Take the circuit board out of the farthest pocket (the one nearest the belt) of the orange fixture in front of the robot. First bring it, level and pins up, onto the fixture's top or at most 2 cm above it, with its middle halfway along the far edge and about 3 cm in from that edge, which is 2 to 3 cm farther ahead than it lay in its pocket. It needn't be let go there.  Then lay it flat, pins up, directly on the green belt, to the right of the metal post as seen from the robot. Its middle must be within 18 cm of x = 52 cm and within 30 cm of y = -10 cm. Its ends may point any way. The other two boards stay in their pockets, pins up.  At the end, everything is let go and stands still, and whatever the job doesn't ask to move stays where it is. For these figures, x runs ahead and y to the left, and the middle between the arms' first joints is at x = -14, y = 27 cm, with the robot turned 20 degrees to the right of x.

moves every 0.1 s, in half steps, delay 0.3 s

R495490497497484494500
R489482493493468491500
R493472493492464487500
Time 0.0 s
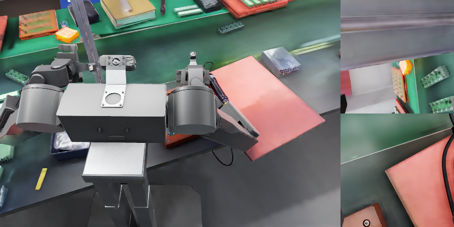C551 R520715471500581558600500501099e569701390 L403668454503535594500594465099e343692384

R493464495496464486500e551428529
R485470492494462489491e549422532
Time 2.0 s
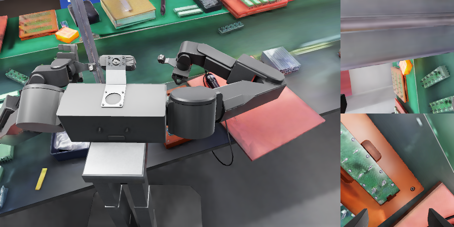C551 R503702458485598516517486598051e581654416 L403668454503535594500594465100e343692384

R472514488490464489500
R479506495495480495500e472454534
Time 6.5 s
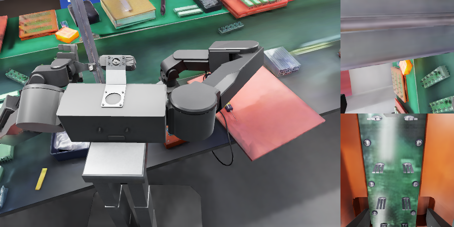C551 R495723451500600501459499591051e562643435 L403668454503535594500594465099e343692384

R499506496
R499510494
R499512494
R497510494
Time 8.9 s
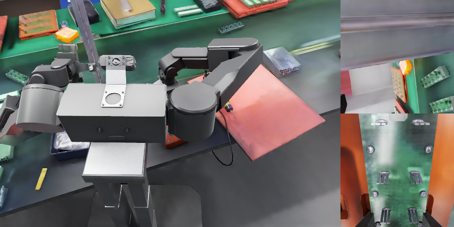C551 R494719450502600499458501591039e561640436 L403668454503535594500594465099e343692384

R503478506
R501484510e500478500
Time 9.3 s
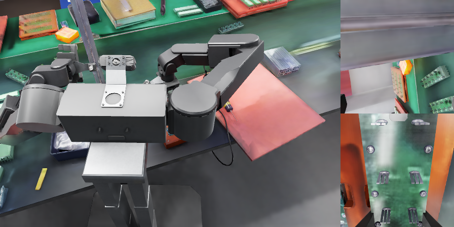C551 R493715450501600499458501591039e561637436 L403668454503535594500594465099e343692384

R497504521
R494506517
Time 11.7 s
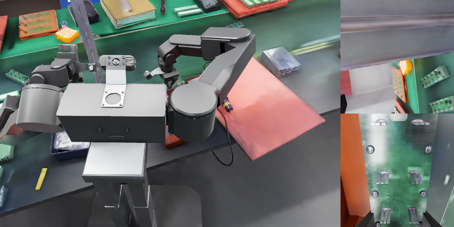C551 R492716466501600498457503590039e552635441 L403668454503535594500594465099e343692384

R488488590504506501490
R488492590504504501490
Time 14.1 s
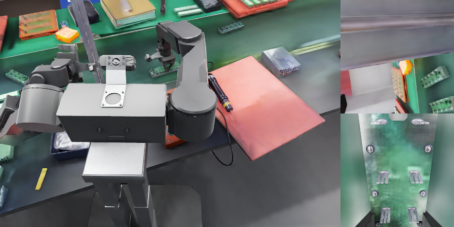C551 R489728505500600500459500591039e515642450 L403668454503535594500594465099e343692384

R494502501
R494502501
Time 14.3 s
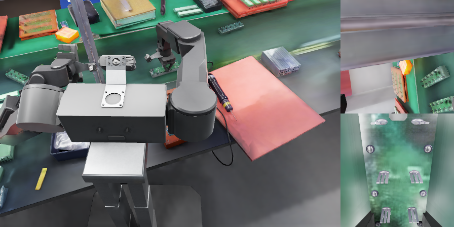C551 R489728505500600499459501591039e514642450 L403668454503535594500594465099e343692384

R494502501
R494502501
R494500501
R494500501
R494500501502500500533
R494500501502500502533
R494502497499500504529
R495502495498500502509
hold
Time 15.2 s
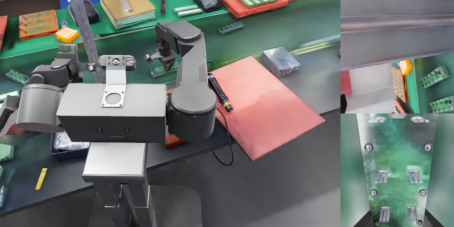C551 R490728506502600501459500591051e514642450 L403668454503535594500594465099e343692384

R497502494
R495502497
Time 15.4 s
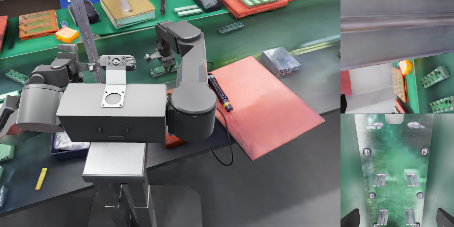C551 R489728506501600501459499591069e514642450 L403668454503535594500594465099e343692384

R498482498
R502460502
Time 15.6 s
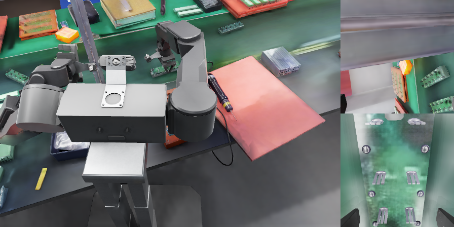C551 R489728506501600501459499591070e514642450 L403668454503535594500594465099e343692384

R499432504
R507408509
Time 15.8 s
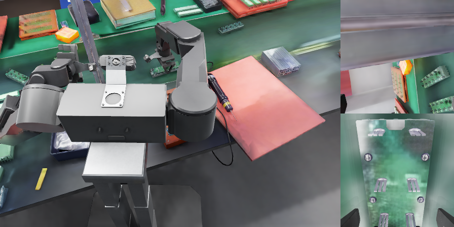C551 R488728505502600500459501591070e514642450 L403668454503535594500594465099e343692384

R516398496
R521406475e581436487
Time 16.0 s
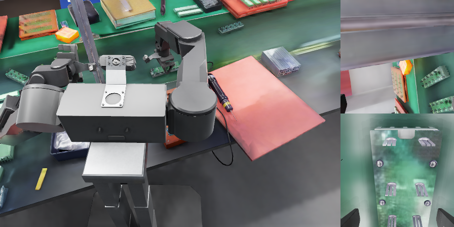C551 R487725503501600498458503591070e516640450 L403668454503535594500594465099e343692384

R521448479e551454491
R528480498505494491500
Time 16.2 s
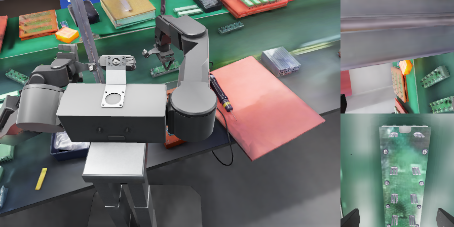C551 R487714503501600499460501592070e522636450 L403668454503535594500594465099e343692384

R506496503
hold
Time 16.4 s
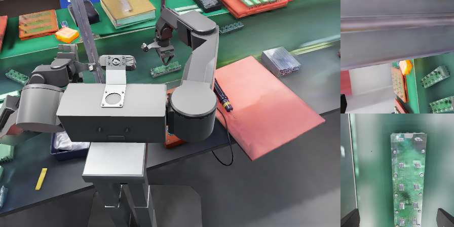C551 R488709500497600498460500592070e527632449 L403668454503535594500594465099e343692384

hold
R504502501
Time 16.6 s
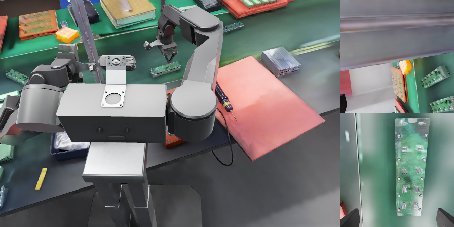C551 R490707500499600500459499591070e528629448 L403668454503535594500594465099e343692384

hold
hold
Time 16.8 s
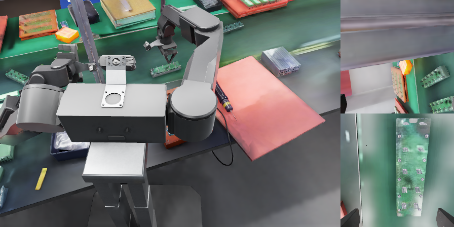C551 R490707500499600501459499591070e528629448 L403668454503535594500594465099e343692384

hold
hold
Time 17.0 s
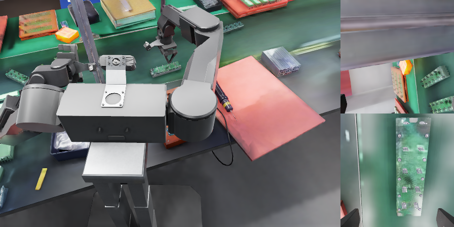C551 R490707500499600501459499591070e528629448 L403668454503535594500594465099e343692384

hold
hold
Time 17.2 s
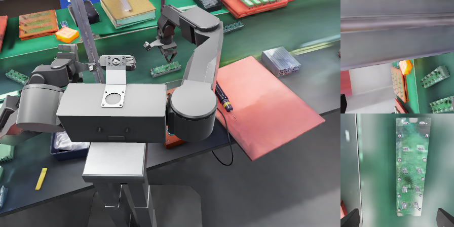C551 R490707500499600501459499591070e528629448 L403668454503535594500594465099e343692384

hold
hold
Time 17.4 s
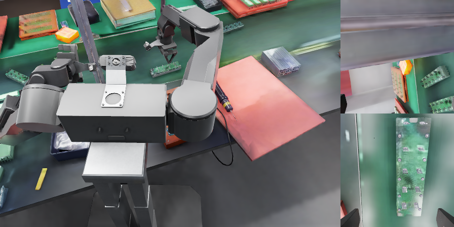C551 R490707500499600500459499591070e528629448 L403668454503535594500594465099e343692384

hold
hold
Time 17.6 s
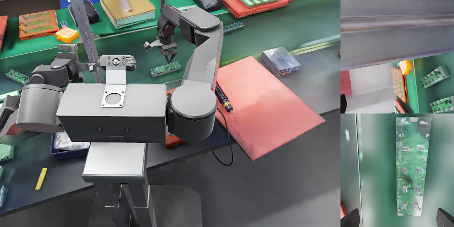C551 R490707500500600501459499591070e528629448 L403668454503535594500594465099e343692384

hold
hold
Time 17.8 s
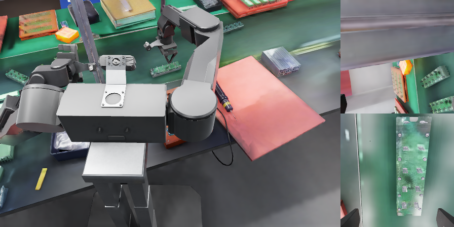C551 R490707500500600501459499591070e528629448 L403668454503535594500594465099e343692384

done
